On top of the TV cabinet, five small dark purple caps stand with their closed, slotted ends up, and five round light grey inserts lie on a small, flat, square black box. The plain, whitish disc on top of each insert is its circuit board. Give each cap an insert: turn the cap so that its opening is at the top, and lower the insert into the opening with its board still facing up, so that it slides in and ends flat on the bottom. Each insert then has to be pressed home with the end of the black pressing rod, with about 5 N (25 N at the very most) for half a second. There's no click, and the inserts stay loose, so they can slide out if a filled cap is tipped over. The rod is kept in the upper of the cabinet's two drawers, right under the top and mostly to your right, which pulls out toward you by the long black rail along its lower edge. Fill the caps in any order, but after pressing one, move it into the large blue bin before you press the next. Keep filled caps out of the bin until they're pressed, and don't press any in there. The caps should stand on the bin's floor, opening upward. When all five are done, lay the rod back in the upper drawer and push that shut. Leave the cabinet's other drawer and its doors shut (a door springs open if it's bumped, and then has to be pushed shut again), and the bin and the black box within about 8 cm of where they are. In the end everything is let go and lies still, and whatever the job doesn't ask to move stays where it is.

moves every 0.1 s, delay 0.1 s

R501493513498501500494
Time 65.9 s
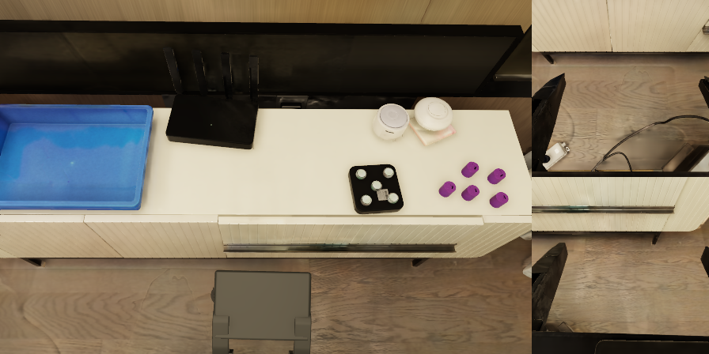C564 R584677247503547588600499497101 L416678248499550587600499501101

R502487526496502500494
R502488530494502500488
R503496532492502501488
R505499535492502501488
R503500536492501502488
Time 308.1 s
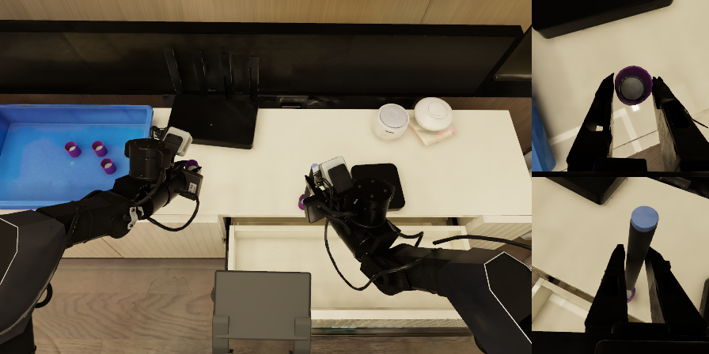C564 R525680334463544582591498542014 L463686344528566570593499464025

L461498507501493500500
L461498507501493500500
L461498507501492500500
L461498507501492500500
L461498507501493499500
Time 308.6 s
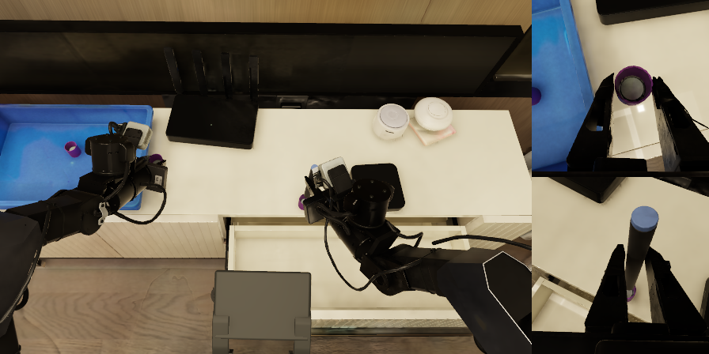C564 R525680334463544582591498542014 L444686347518566573597500476025

L461498507501493499500
L460498507501492500500
L461498507501492500500
L461498508501493500500
L461498508501493500500
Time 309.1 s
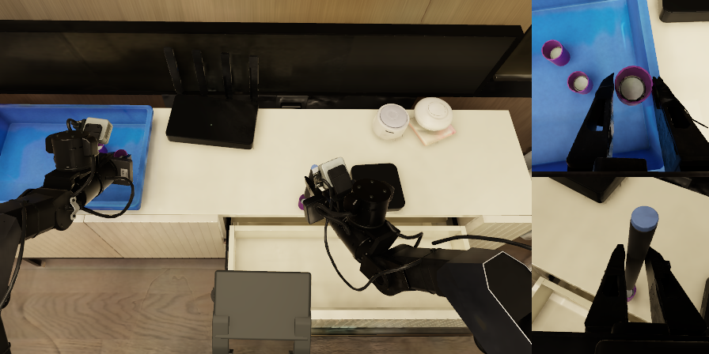C564 R525680334463544582591498542014 L426687350510566575599499487025

L461499507501493500500
L462500506501493500500
L461503506501492500500
L461504507501493500500
L467505506501494500500
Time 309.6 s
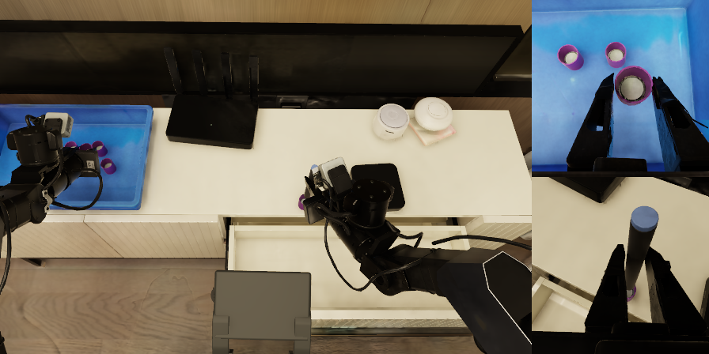C564 R525680334463544582591498542014 L407687353501565576600499499025

L476516505501495500500
L484526504501497500500
L490526502
L495527499
L499521500
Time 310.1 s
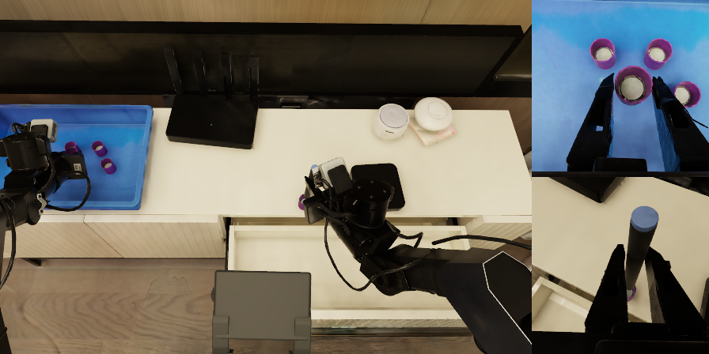C564 R525680334463544582591498542014 L398696355496564577600500505025

L500519500
L501518499
L501515500
L501511500
L501509500
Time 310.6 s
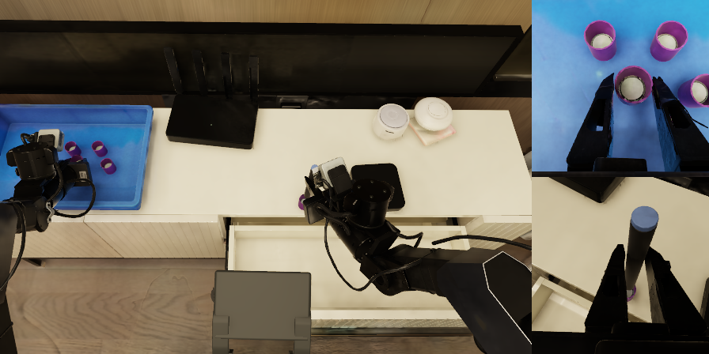C564 R525680334463544582591498542014 L397704355496564577600500506025

L502506500
L502505500
L502506501
L501507501
L501506500
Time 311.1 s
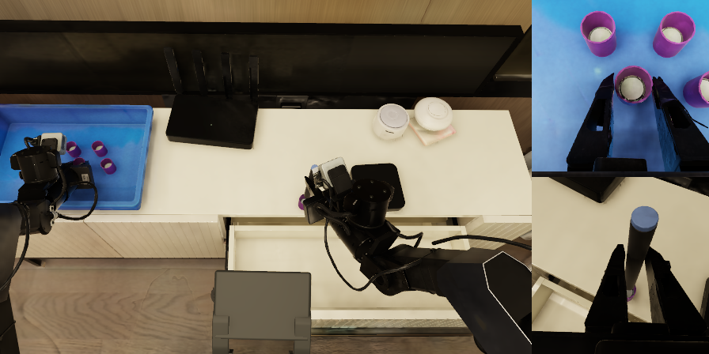C564 R525680334463544582591498542014 L397707355496564577600500506025

L501502500
L502502500
L502502500
L502502500
L501502499
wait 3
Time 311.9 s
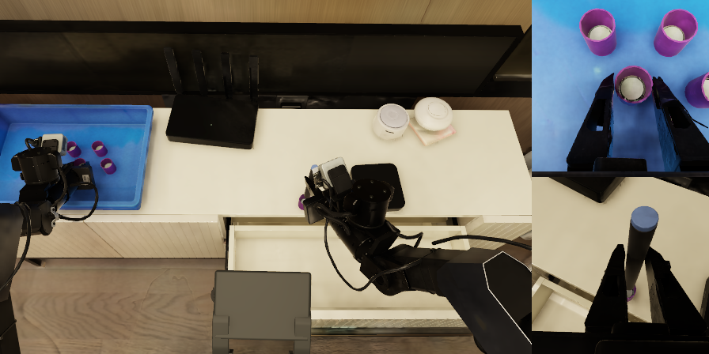C564 R525680334463544582591498542014 L397708355496563577600500506025

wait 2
L500501500500500500515
L501501500500500500515
L500500500500500500510
L501496501
L501495502
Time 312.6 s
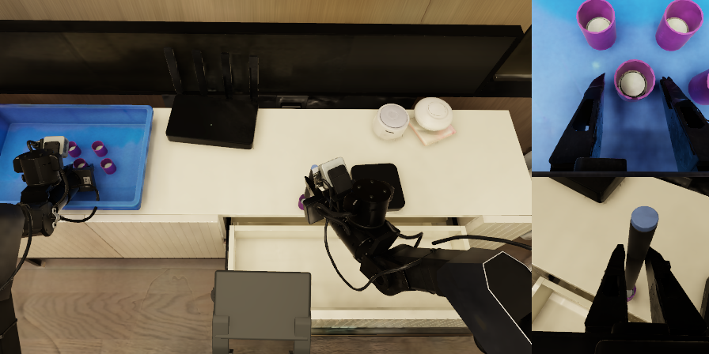C564 R525680334463544582591498542014 L397709355496564577600499506039

L500496501
L501483501
L500469501
L500458502
L500466503
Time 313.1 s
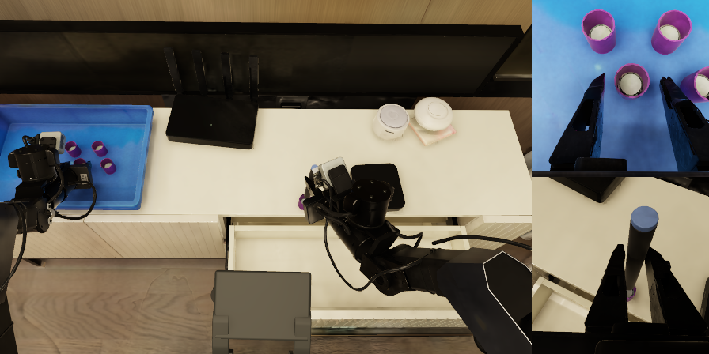C564 R525680334463544582591498542014 L398703354496565576600500506039

R500502500 L506472499501501500505
R499504499 L512473496499502500505
R499504499 L513474496499503500500
R499505499 L522481496501505500500
R499505499 L531493493500507500500
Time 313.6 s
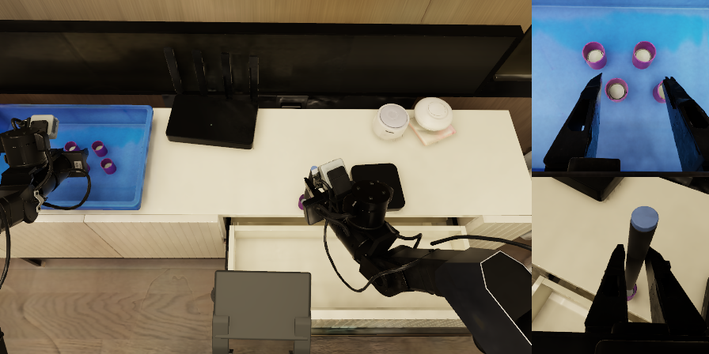C564 R525681334463544582591498542014 L402689354498564577600499502044

R499505499 L539500490498509499500
R499504499 L525500493498506500500
R500506500 L524498493499506500500
R500508500 L530499491500507500500
R500511499 L539500489499509500500
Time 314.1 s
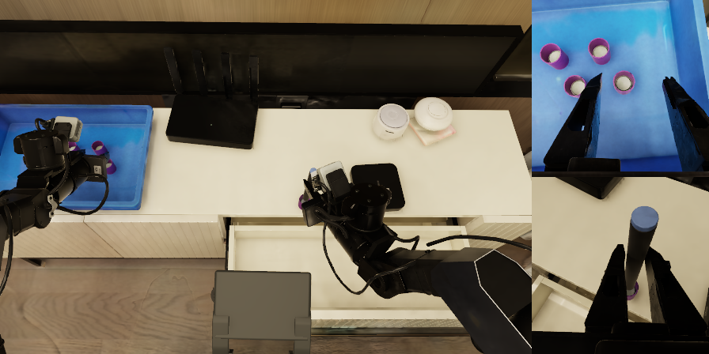C564 R525683334463544582591498541014 L415687351507565576600499491044

R500509500 L527500493499506500500
R500510500 L526499493500506500500
R499510500 L531500491500508500500
R500513500 L539500490499510499500
R500511500 L527499493500506500500
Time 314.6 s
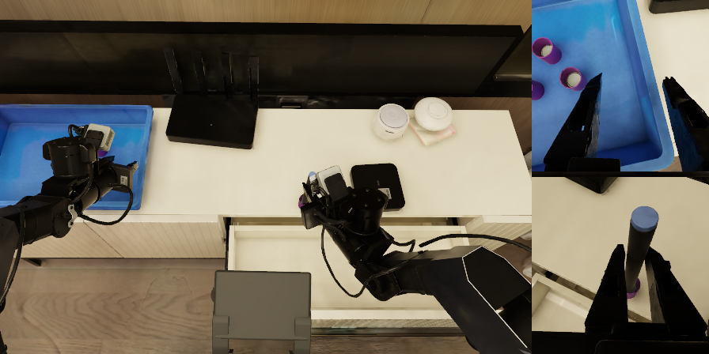C564 R525687334463544582591499541014 L431688346517565574598499478044

R500509500 L526499493500506500500
R500507500 L532500491500508500500
R500507500 L539499490500509500500
R500506500 L527499493500506499500
R501509498498500499490 L527499493500506499500
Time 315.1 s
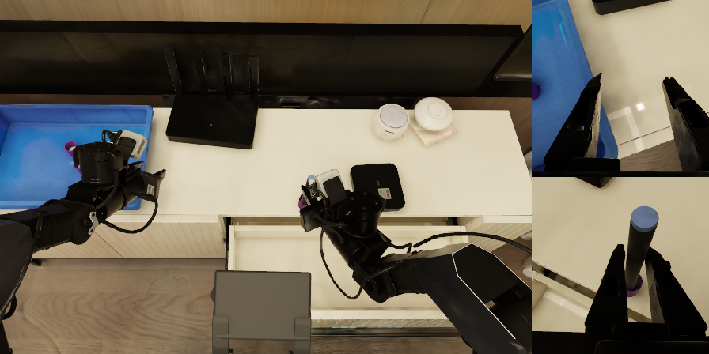C564 R525689334463544582591499541014 L446687343526566571594499466044

R501513496497500498490 L530500492500507500500
R502516495496500497490 L540500489501510500500
R502516495495499497490 L527501493500507500500
R502515495496499497490 L527502493500506499500
R502515495496500497490 L531502492500507500500
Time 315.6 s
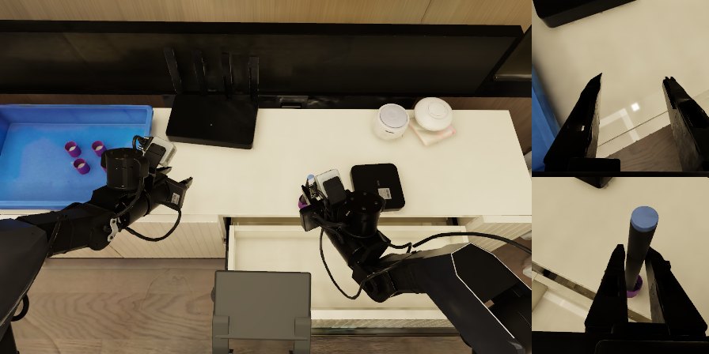C564 R525689334463543582591499541014 L460687339534565568590498456044

R502515495496500498490 L540501489501510499500
R502515495496500498490 L528500493501507499500
R502515495496500497490 L527501493501506500500
R502514495496500498490 L531500493501507500500
R502514495496500498490 L538500490501509499500
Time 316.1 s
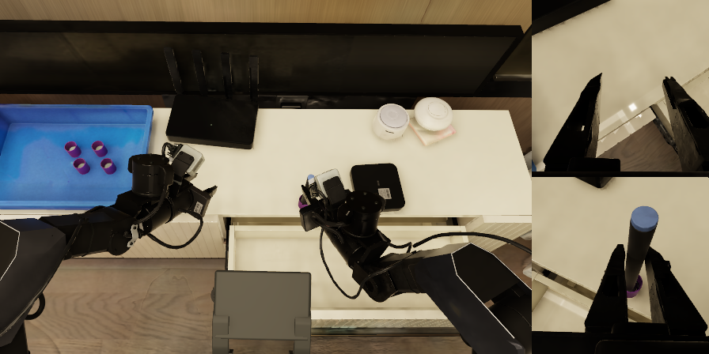C564 R525690334463544582591499541014 L474687335543564564584499445044

R502514495496500498490 L528501493501506499500
R502514495496500498490 L522501494500505500500
R502514495496500498490 L520500496501505500500
R502514495496500498490 L520500495501505500500
R501514495496499497490 L516501495500503500500
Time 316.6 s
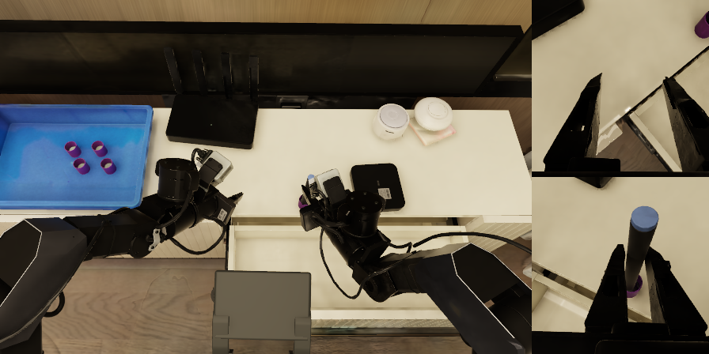C564 R525690334463544582591499541014 L486687332550563560578499437044

R502514495496499497490 L513501497500503500500
R502514495496500498490 L510501498
R502514495496500498490 L509501498500502500500
R501514495497499497490 L509502497
R502514495496499497490 L508501497500502500500
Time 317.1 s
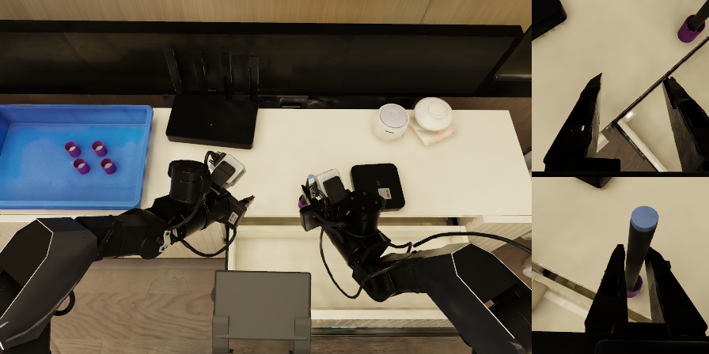C564 R525690334463544582591499541014 L492687331552562559575499434044

R502514495496500498490 L508501497500502500500
R502514495496500498490 L506501498
R502514495496500498490 L503502499
R501514495496500498490 L501502500
R501514495496499497490
